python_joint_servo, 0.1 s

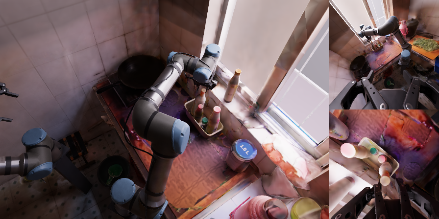R joints -87 -118 -66 -83 93 173, 703 -368 253, 0 6 -100, -17 98 5, 43. L joints -130 -34 -88 -102 86 25, -9 91 634, 50 -54 -68, -85 -47 -25, 88. Camera -153 -593 1291, 49 28 -82, 49 -87 0
right.servo_j([-1.516, -2.064, -1.158, -1.457, 1.617, 3.026])
right.gripper.move(0.043)
left.servo_j([-2.274, -0.595, -1.535, -1.780, 1.504, 0.429])
left.gripper.move(0.088)

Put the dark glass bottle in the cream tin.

right.servo_j([-1.514, -2.066, -1.159, -1.460, 1.611, 3.027])
